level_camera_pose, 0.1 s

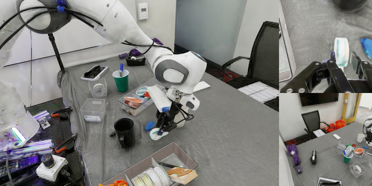R 47 568 537, -41 91 -10, -26 -1 96, 34. Camera 617, -4 57 82, 100 6 0
R512642384459591490474499596034

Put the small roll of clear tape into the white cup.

R511642384460591489474500596000
